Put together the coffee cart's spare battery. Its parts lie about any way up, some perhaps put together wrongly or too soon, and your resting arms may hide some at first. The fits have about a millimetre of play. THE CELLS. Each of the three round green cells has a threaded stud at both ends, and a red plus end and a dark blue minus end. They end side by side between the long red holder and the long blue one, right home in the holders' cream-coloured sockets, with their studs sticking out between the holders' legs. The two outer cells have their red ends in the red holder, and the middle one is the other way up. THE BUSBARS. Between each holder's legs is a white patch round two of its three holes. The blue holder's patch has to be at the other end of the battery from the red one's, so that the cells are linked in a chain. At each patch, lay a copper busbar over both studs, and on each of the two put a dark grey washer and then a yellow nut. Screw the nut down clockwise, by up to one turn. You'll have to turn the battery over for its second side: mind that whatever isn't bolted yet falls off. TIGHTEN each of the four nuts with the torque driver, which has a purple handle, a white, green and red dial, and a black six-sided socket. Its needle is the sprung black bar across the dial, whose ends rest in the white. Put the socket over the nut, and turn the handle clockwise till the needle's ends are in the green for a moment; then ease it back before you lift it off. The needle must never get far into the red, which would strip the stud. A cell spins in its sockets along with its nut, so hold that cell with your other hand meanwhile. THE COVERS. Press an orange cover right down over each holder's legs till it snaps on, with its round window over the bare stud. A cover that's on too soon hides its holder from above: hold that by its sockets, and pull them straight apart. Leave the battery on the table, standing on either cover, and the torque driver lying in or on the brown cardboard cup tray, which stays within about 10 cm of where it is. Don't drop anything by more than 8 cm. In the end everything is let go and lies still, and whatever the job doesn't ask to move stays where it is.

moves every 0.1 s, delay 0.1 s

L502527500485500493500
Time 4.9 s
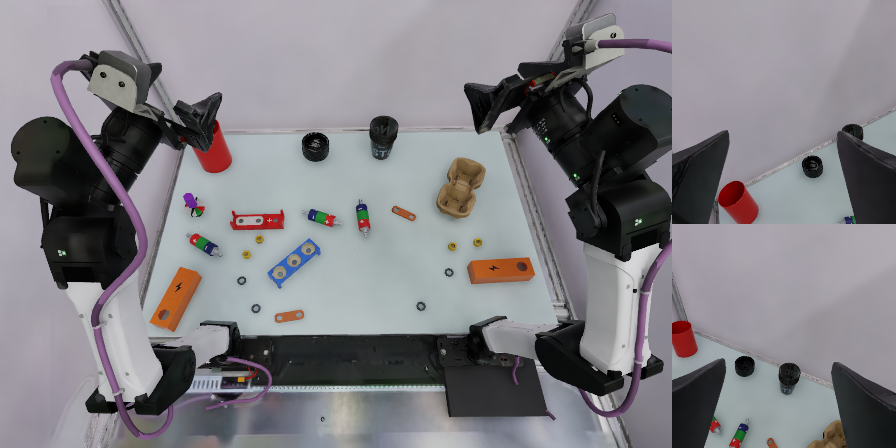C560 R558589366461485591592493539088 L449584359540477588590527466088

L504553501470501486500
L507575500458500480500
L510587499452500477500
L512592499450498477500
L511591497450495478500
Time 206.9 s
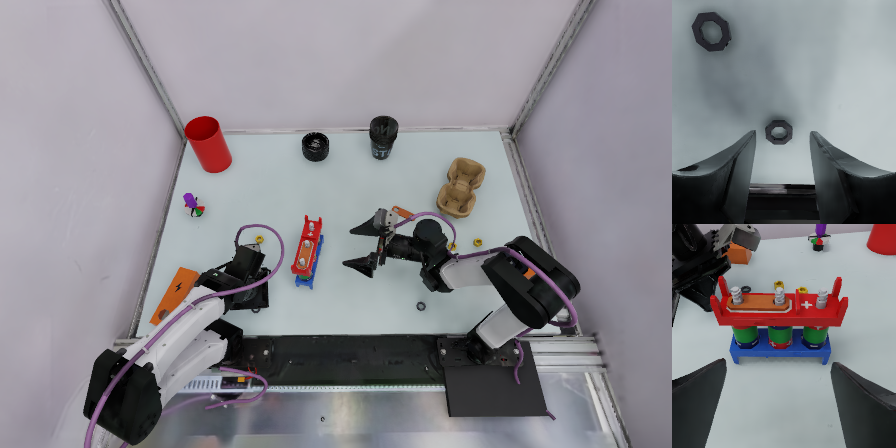C560 R504705355402505520520501598087 L443738331498594535600500505044

L499509497499500500500
L499508497499500501500
L499507497
L500504498
L500502499
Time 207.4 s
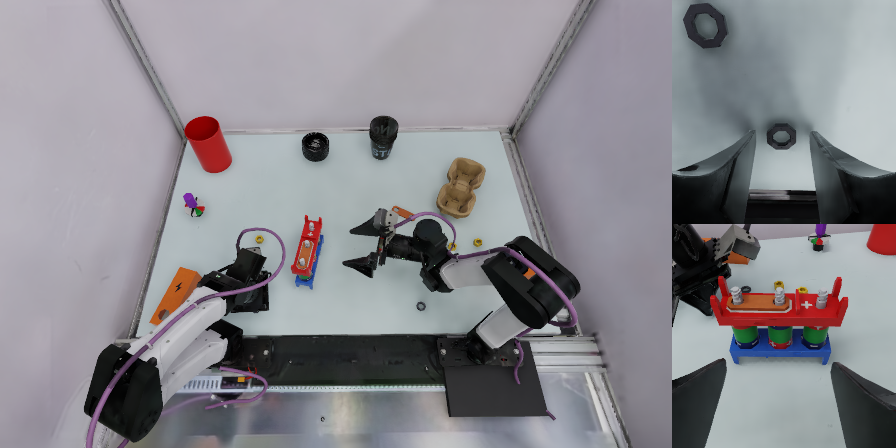C560 R504705355402505520520501598087 L443741330498594533600500505044

hold
hold
L500501500499500500466
L500501500499500500466
L500501500499500500476
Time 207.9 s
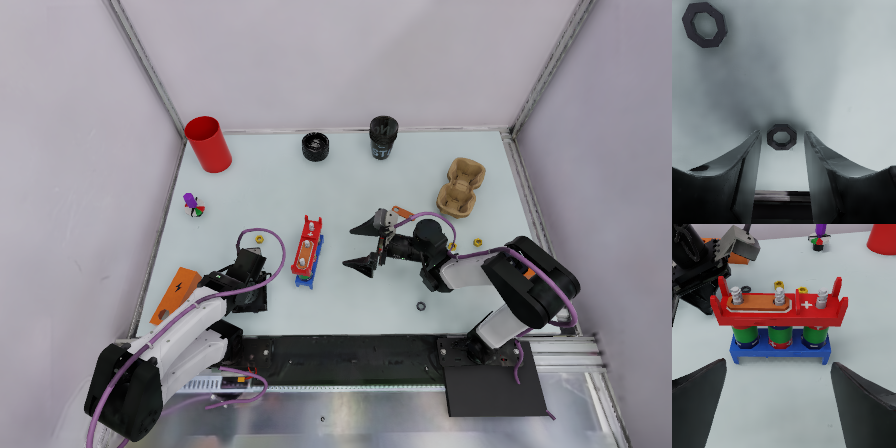C560 R504705355402505520520501598087 L443742330498594533600501505029

L500501500500500500488
L500501500500500500488
L500501500500500500488
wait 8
L499497496498500501490
L497493493497500501490
L497488493497500502490
L496483492496500502490
L497476494497500501490
L499470499
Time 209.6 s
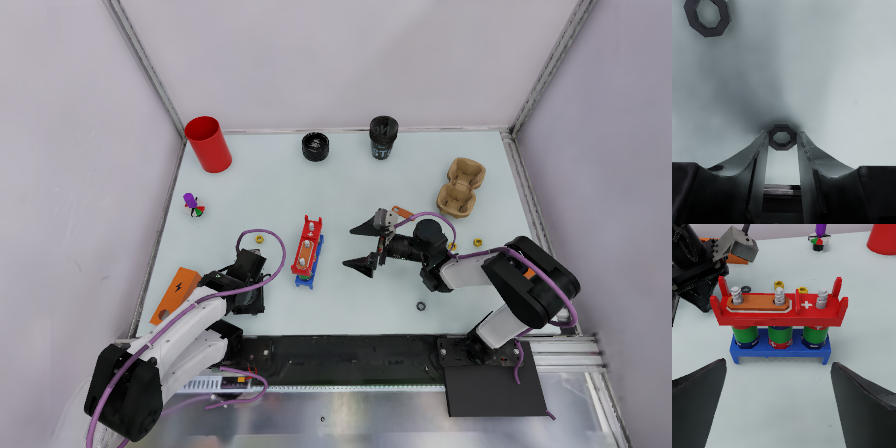C560 R504705355402505520520501598087 L442742328497595531600502505023

L497467494497500501490
L494466485493500503490
L494449485494501503490
L496432489496501502490
L506417501500508500490
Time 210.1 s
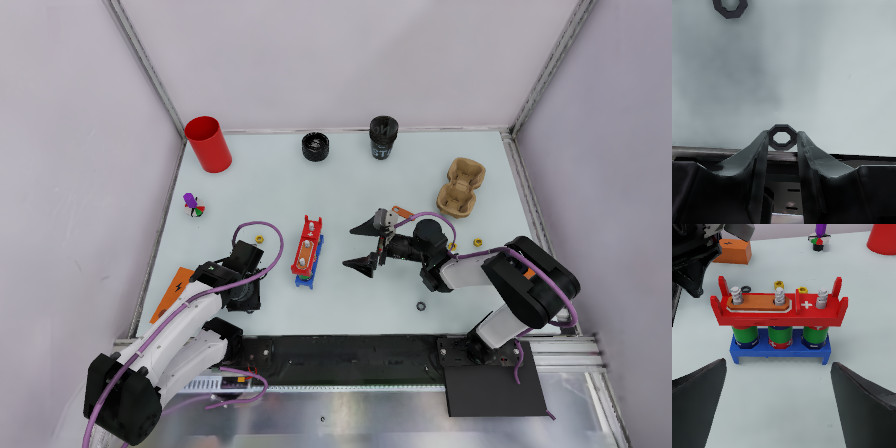C560 R504705355402505520520501598087 L441732326495596527600504505023

L514412506501516499490
L531418515502530499490
L544422524504540498490
L557448527504550498490
L564470528503556499490
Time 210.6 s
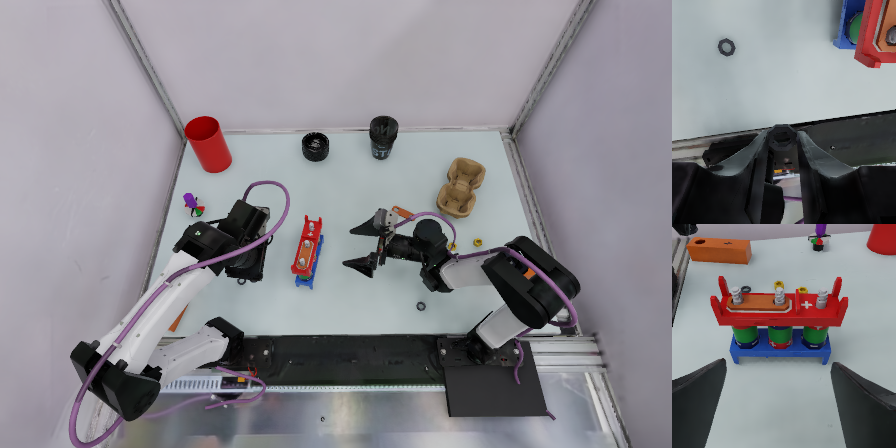C560 R504705355402505520520501598087 L453698337506593535598501479023

L562492524501555500490
L561498525502552499490
L554498526505540496490
L548495525507531493490
L532500515505520494490
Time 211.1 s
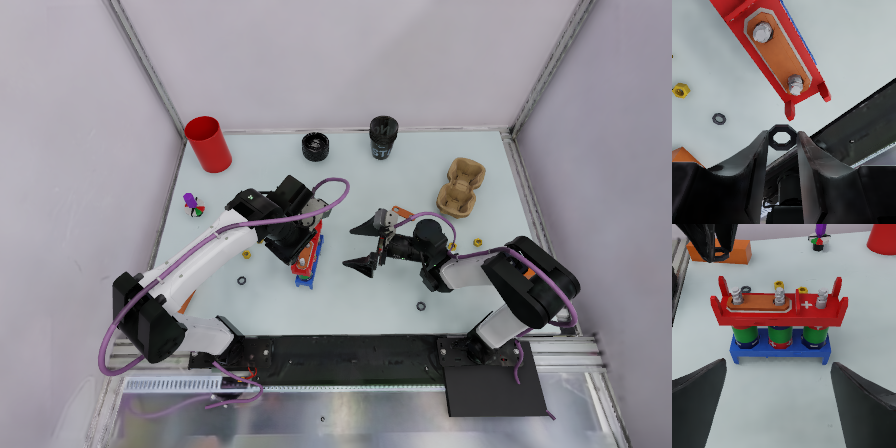C560 R504705355402505520520501598087 L473701346519596522570502429023

L518506505502512496490
L510502500501507497490
L506500496501505497490
L505495497501504497490
L505494497501504497490
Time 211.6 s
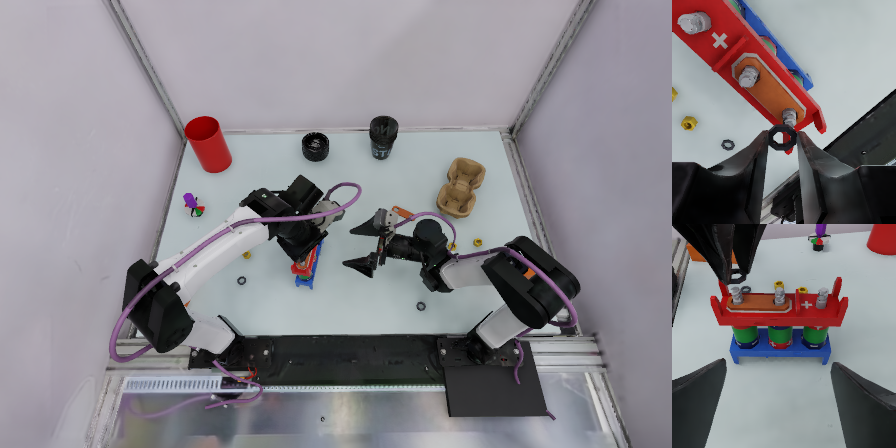C560 R504705355402505520520501598087 L477705349522595521562503422023

L505493497500503497490
L505493496500503497490
L504493497500503497490
L503493498501502498490
L502493499
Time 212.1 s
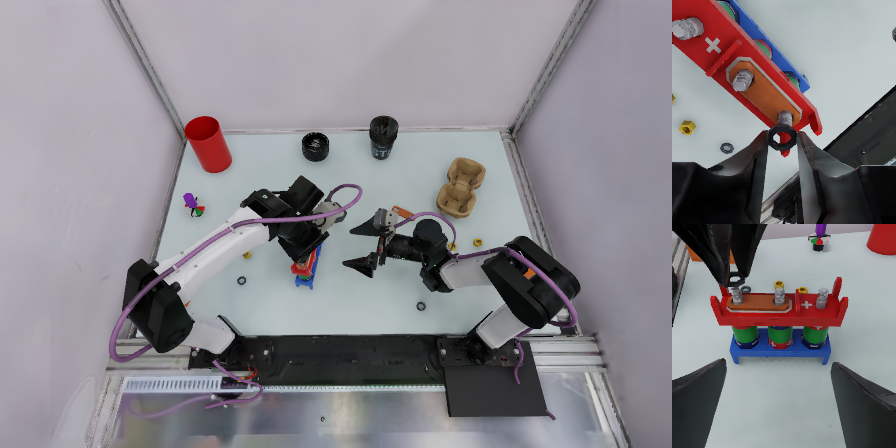C560 R504705355402505520520501598087 L478705349524595520560501420023

L501494500
L500495500
L500496501
L500497501
hold
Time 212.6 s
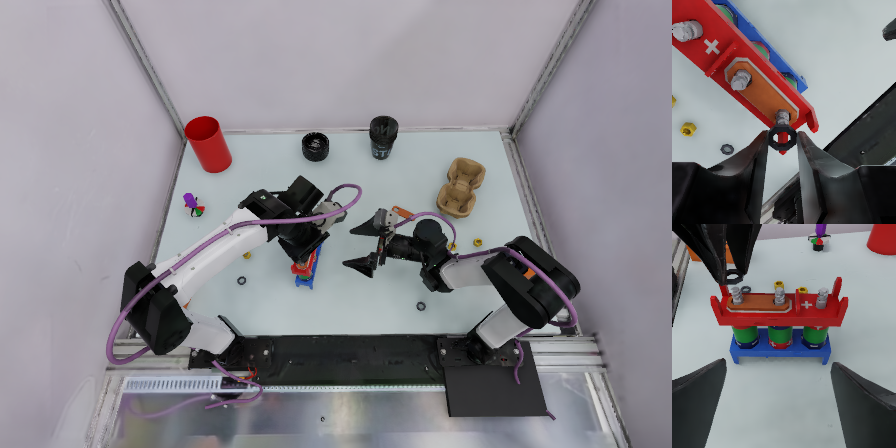C560 R504705355402505520520501598087 L479704348525595521559502420023

hold
hold
hold
hold
hold
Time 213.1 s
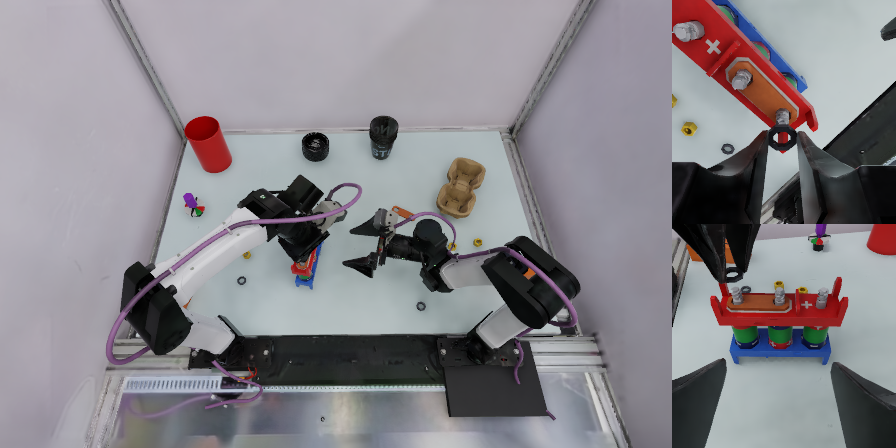C560 R504705355402505520520501598087 L479703348525594521559502420023

L501503501
L502506502501499499490
L502506502
L502509501
L500512499500500500490
L499514497
L499512497
L500509498
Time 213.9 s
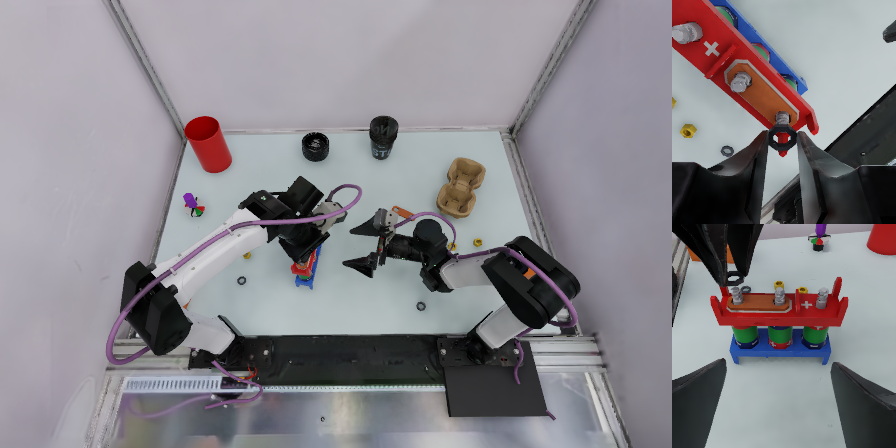C560 R504705355402505520520501598087 L479704348526594521559502419023

L500507499
L500507500
L500507499
L500506499
L500504500
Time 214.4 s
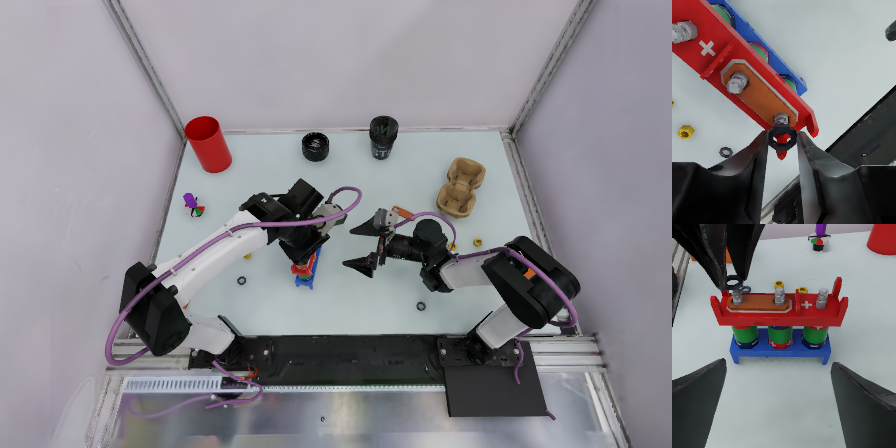C560 R504705355402505520520501598087 L479706348526594521559502419023

hold
hold
hold
hold
hold
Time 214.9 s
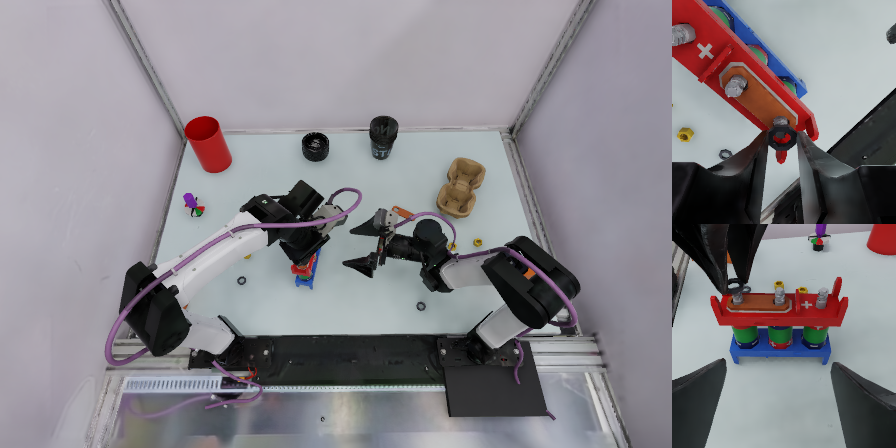C560 R504705355402505520520501598087 L479706348526594521559502419023

L500501500
L501502500
L501502500
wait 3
L501503500499500502490
L500505500
L500507500498500503490
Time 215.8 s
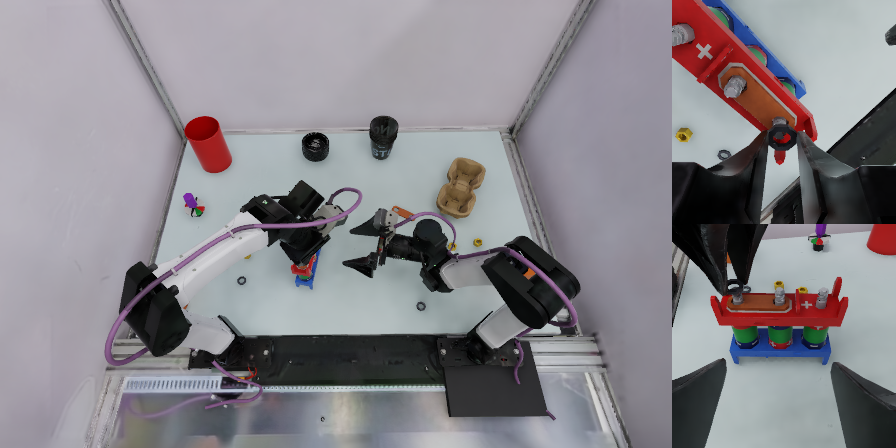C560 R504705355402505520520501598087 L480707348526594521559502420023

L500508501497500503490
L500508501498500503490
L500506501
L500503500
L500503500
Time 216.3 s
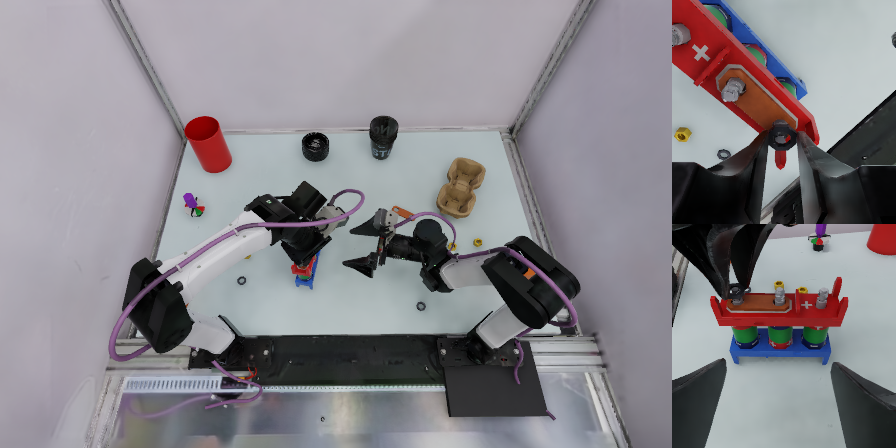C560 R504705355402505520520501598087 L480708348524595520559502420023

L500503500
L500503500
hold
hold
hold
hold
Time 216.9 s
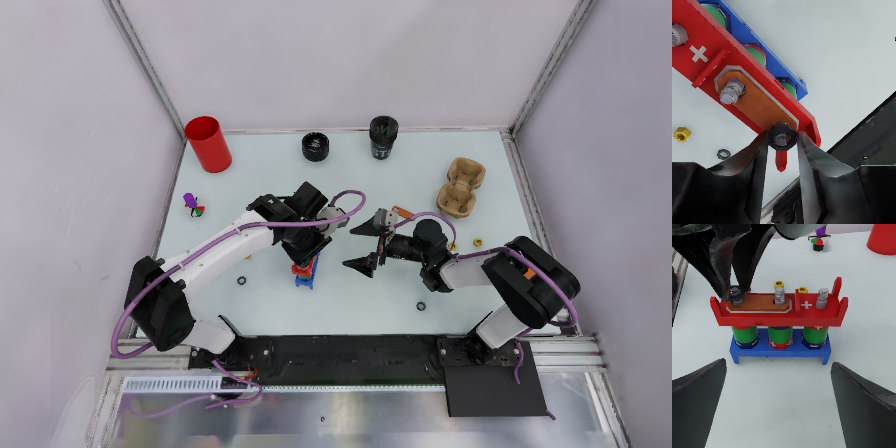C560 R504705355402505520520501598087 L480709348523595519559502420023

L500502500
L501505501
L501507501
L500506501
L500505500
L500503500500500499514
L500501500500500499509
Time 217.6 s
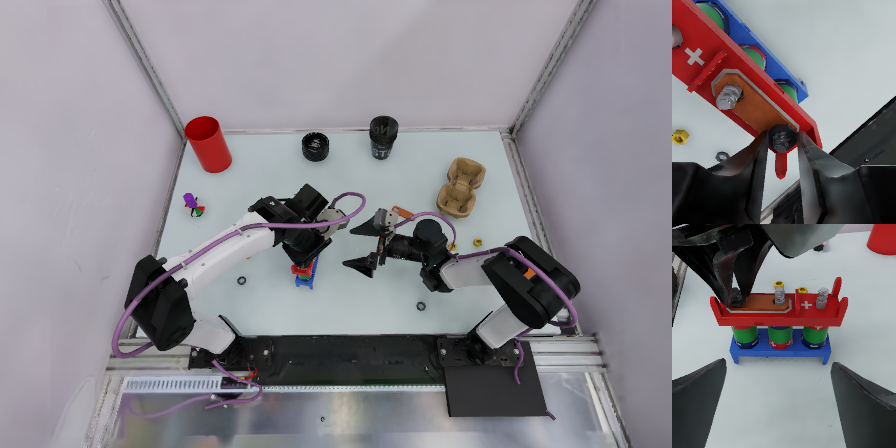C560 R504705355402505520520501598087 L479711348523595519559502420024

L500500500500500499507
hold
hold
hold
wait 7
L499495498499500501500
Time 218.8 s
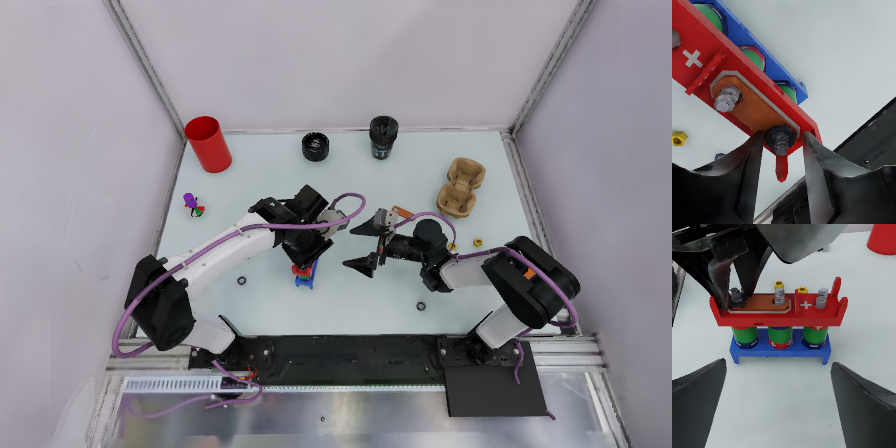C560 R504705355402505520520501598087 L480712348523595519559502419032

L497491496
L495486494497500503500
L493480493496500503500
L494470495498500503500
L496464497
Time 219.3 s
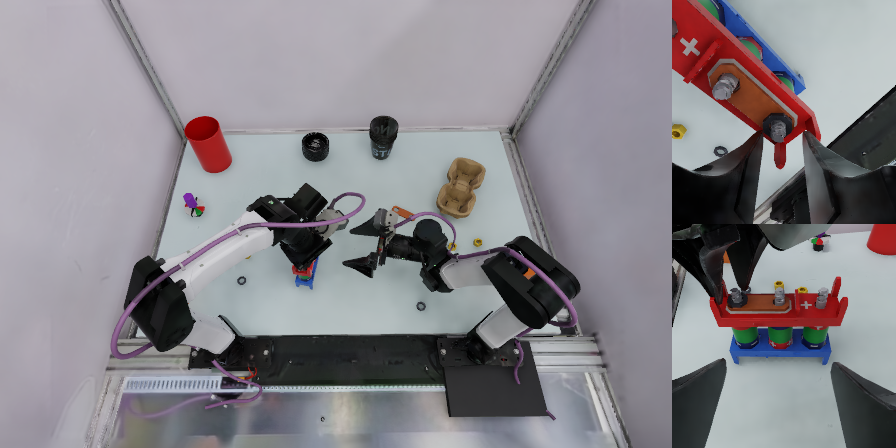C560 R504705355402505520520501598087 L479709347522596517559501419032

L497460501501495502500
L497457507503491502500
L484464511508475501508
L472472514513462502508
L458484513517450501508
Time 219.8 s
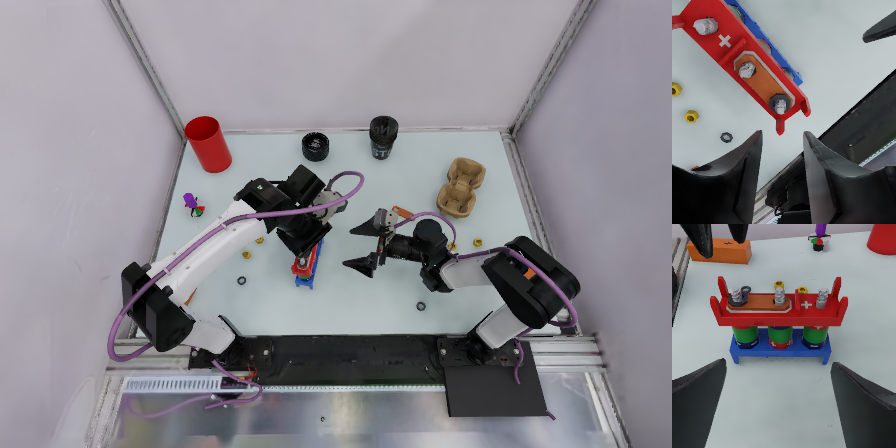C560 R504705355402505520520501598087 L480695348524594522564501423033

L451488513520444499500
L448505514522441497500
L449517518523439496500
L449534518523439497505
L449540518524439497505
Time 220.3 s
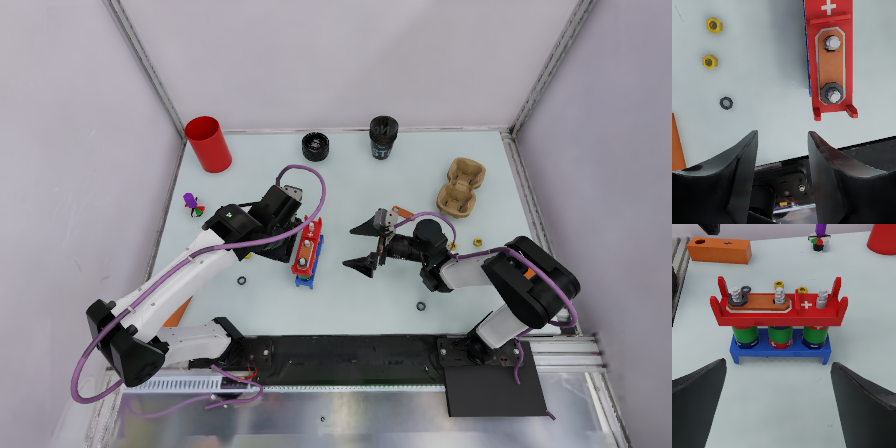C560 R504705355402505520520501598087 L462696348502587550597510477041

L449543517525439497500
L449541517526439497500
L450538518527441497500
L450536517527443498500
L453534514523450500500
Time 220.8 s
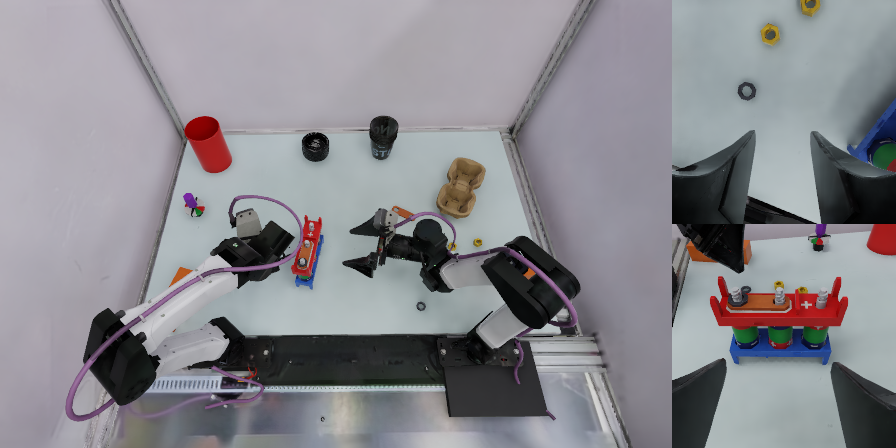C560 R504705355402505520520501598087 L446715347470578555592509538045

L456532511519457503500
L463525507513468506500
L469519503508477508500
L478507504507486507500
L484499505507491507500
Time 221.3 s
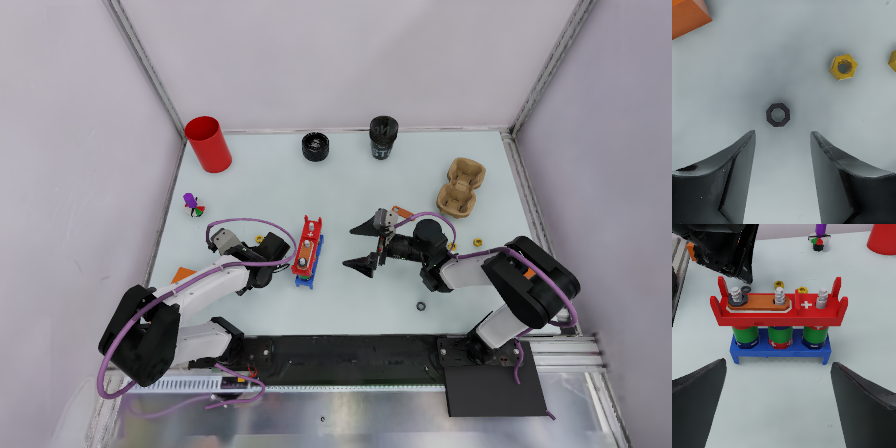C560 R504705355402505520520501598087 L432731347445571543563502578045

L487495505506494507500
L487494504504496507500
L487495502503497508500
L487495502502497508500
L488496501501498508500
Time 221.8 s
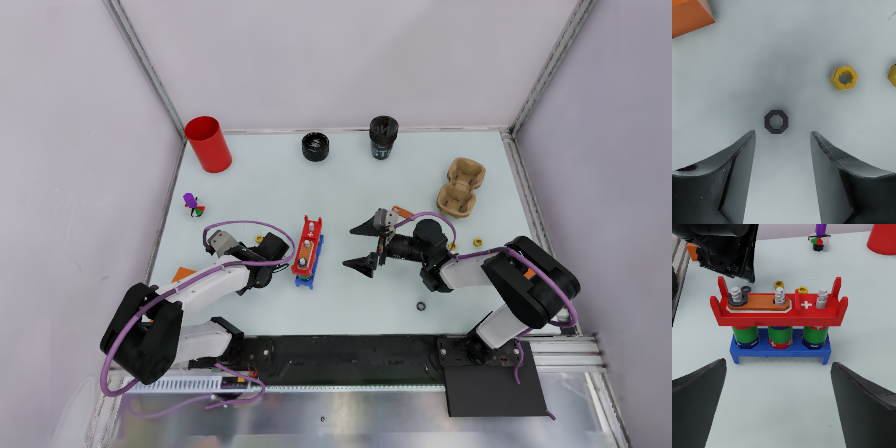C560 R504705355402505520520501598087 L431731348443570543559499580045

L491496500501498506500
L494497500500499504500
L496497499
L498499499
hold
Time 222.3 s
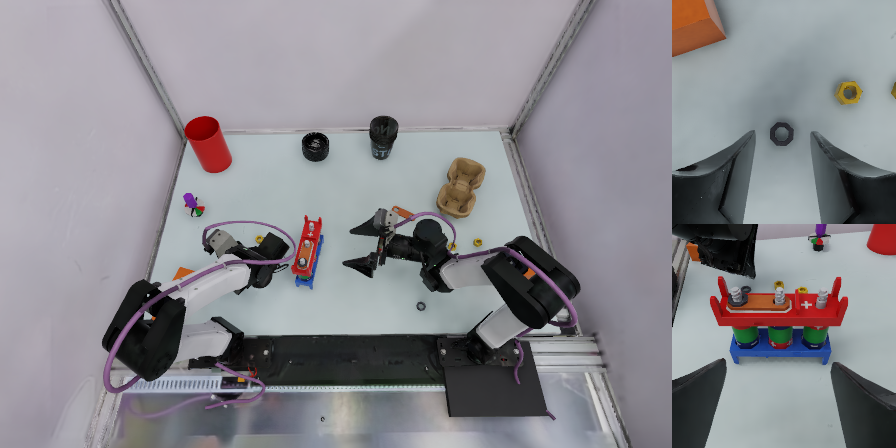C560 R504705355402505520520501598087 L429730348438565543558501582045

hold
hold
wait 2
L504508505502502498500
L507514509504504497500
L508519512506504496500
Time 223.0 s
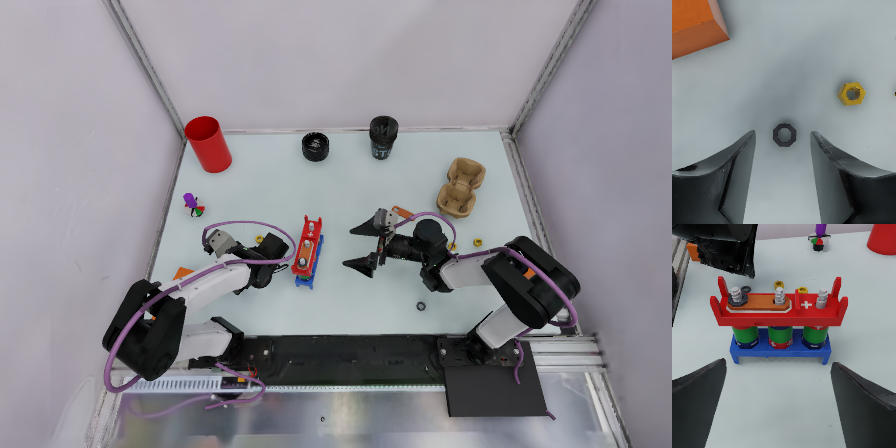C560 R504705355402505520520501598087 L428730348437565543558502582045

L507516510505504497500
L505513507503503497500
L503511504502502498500
L501512500500502499500
L500513497498502500500
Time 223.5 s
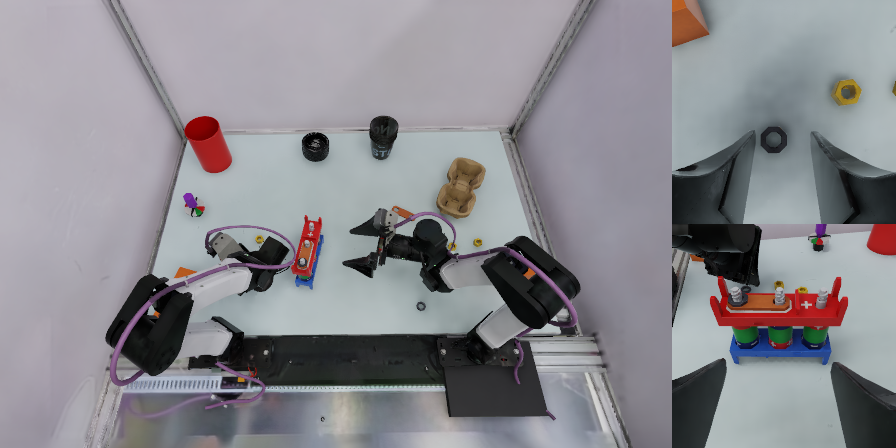C560 R504705355402505520520501598087 L429736350440565546560498580045

L500512497
L500511497498501500500
L500511497
L500510497498501500500
L501508498
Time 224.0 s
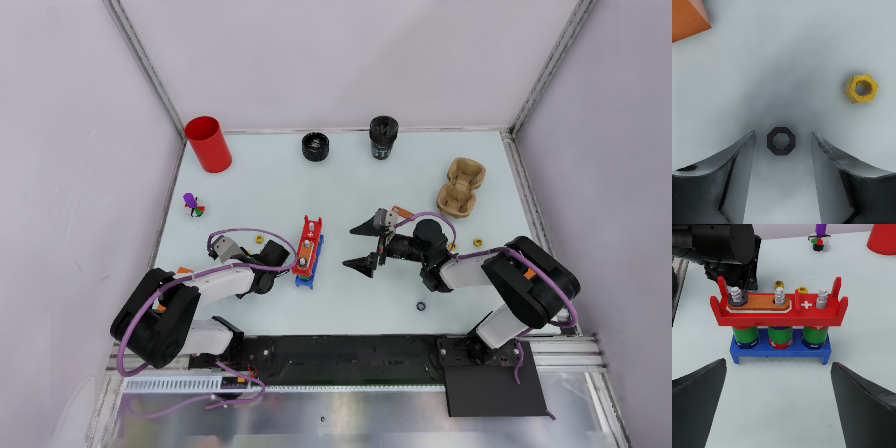C560 R504705355402505520520501598087 L429739349439565545560501580045

L501505499
L502504500
L502504500
L502504499
L501504499
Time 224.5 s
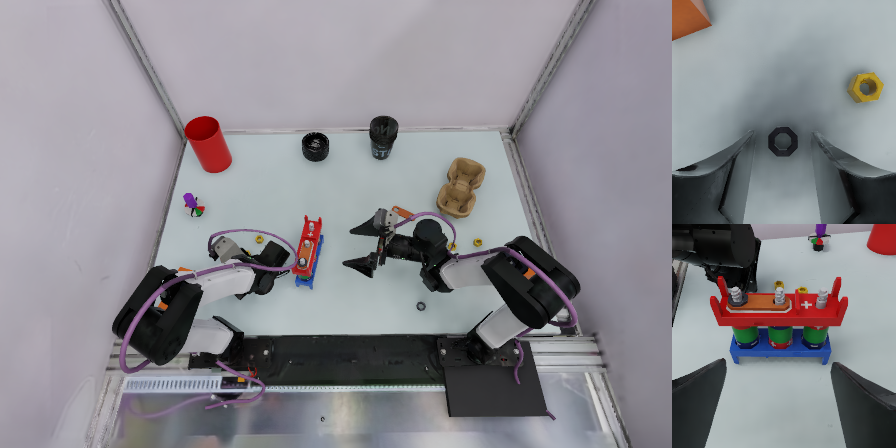C560 R504705355402505520520501598087 L428740348439565545560502580045

L501503499
L502502499
L501502499
L501501498499501499465
L501501498499501499465
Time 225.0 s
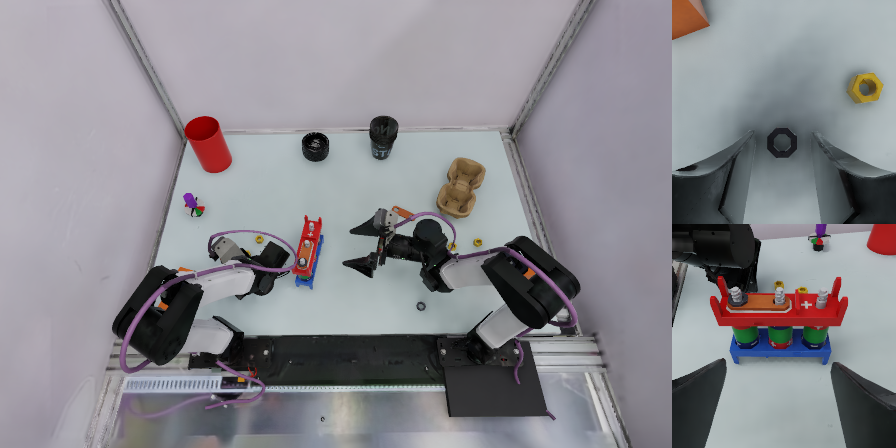C560 R504705355402505520520501598087 L428740349439565545560501580040

L501501497498500500475
L500501497498500500488
L500501497498500500488
L500501497498500500488
L500501497
L500501497
L500501498
L500501498
L500501498
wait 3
L499497496498500501490
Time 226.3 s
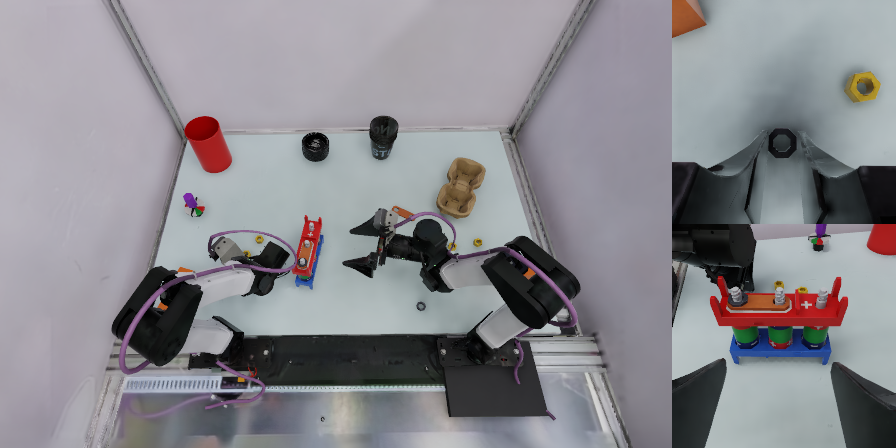C560 R504705355402505520520501598087 L429740349439565546561500580023

L497493494497500502490
L497488493497500502490
L496484496498500502490
L498478502
L502472510506499500490
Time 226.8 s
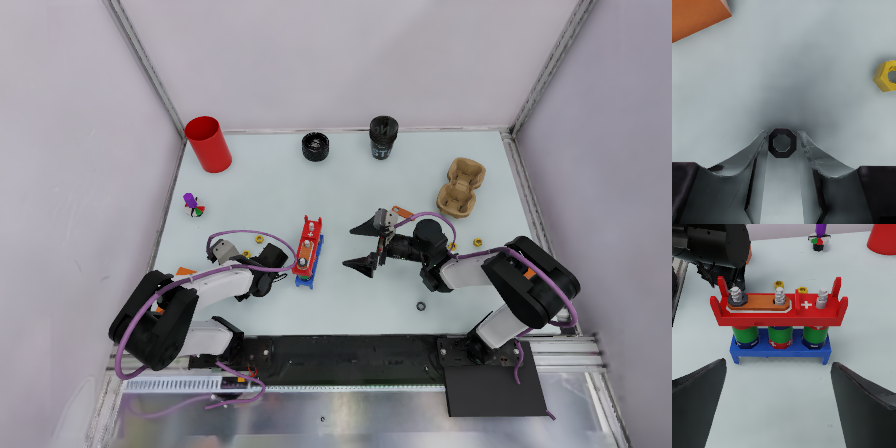C560 R504705355402505520520501598087 L427740344438568540561509579023

L500469509505500502490
L496468503502500504490
L494454501501500504490
L494439502502500504490
L504423511506504502490
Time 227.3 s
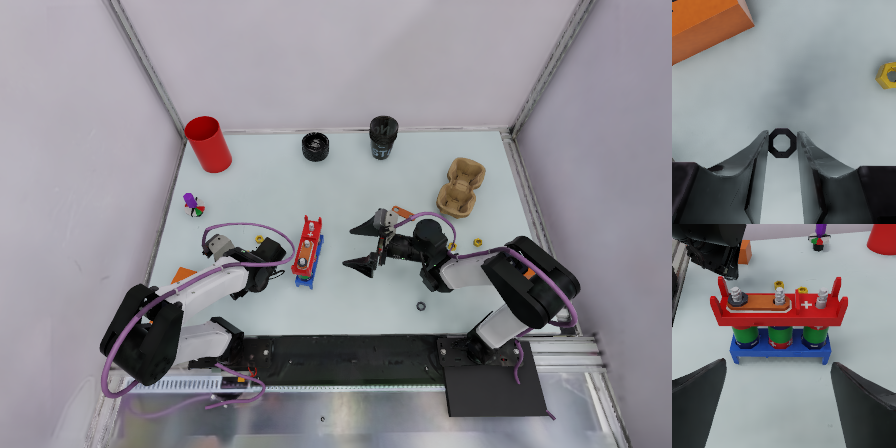C560 R504705355402505520520501598087 L426730341437569536561514578023

L512416517508507501490
L527420521507516501490
L540424525507524502490
L561438532509534500490
L578448539512540497490
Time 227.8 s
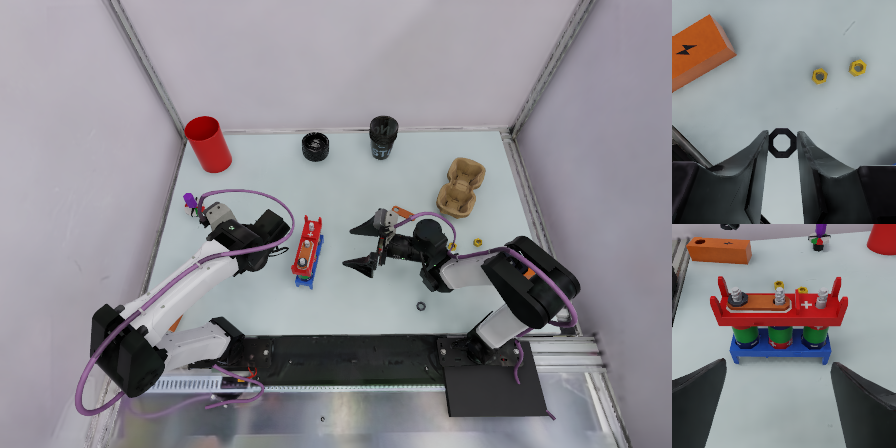C560 R504705355402505520520501598087 L437701348448569550573507568023

L587467538511544497490
L593478538512547496490
L589486534512543495490
L584489532512539494490
L568494529512529494490
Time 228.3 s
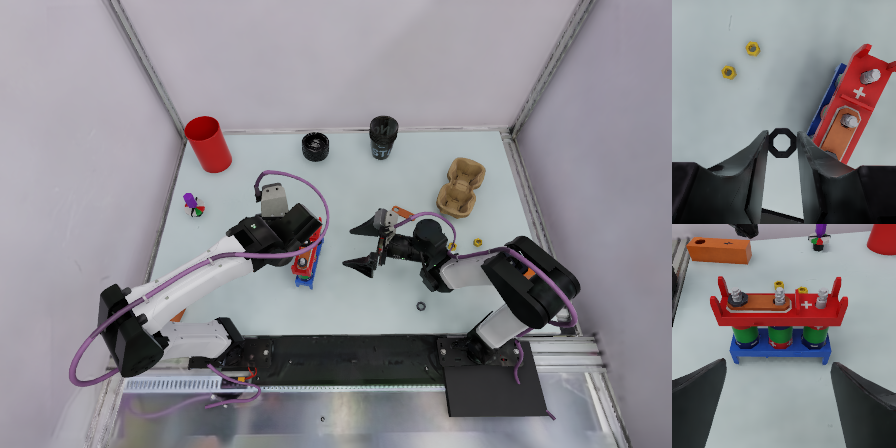C560 R504705355402505520520501598087 L465696356481570569598506520023

L554498526512521494490
L534506519510512495490
L520511513508507496490
L514504511508503496490
L513495512509501495490
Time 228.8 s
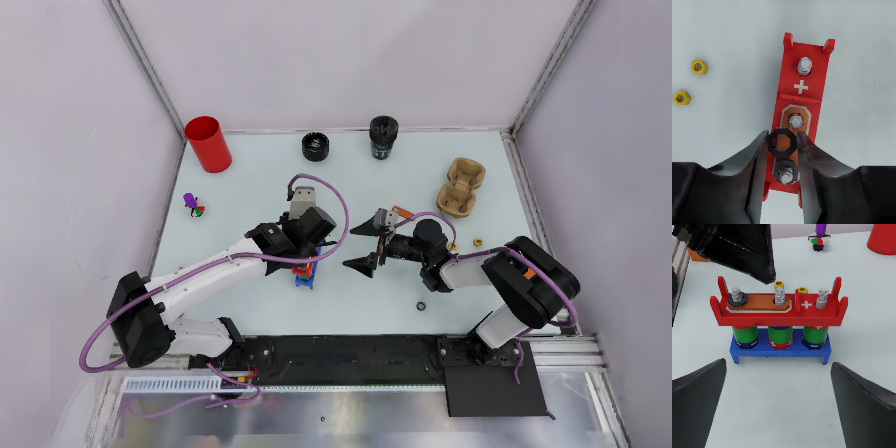C560 R504705355402505520520501598087 L476704359496570571600508498023

L515487514510500493490
L514485514510500493490
L513486514510500493490
L512486513510500494490
L511487512509500494490
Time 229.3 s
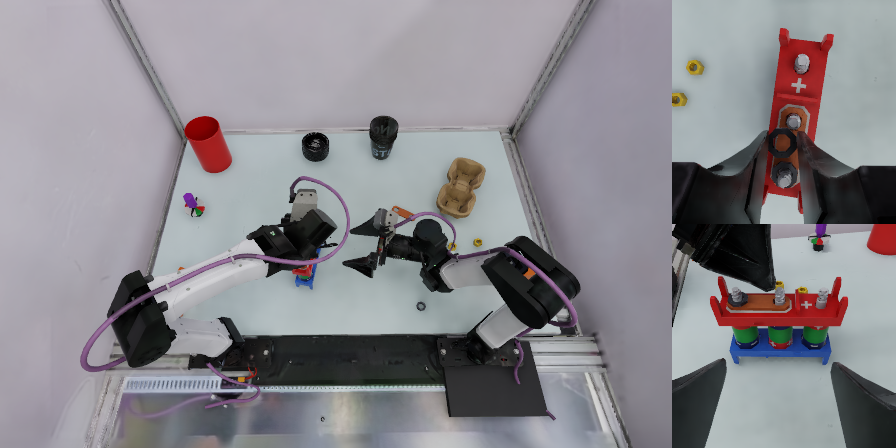C560 R504705355402505520520501598087 L477705359497570571600507497023

L509487511508499495490
L505489510507498496490
L503491507505498497490
L501494504503499498490
L500496501
